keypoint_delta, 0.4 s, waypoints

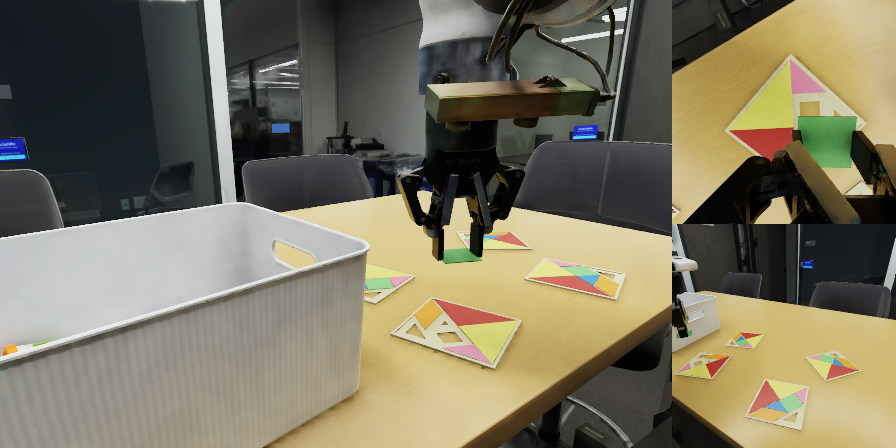R 138 147 436, 3 100 1, -100 3 -8, 41. Camera 273, 0 26 97, 100 2 0

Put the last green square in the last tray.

R503555510453503498534499502
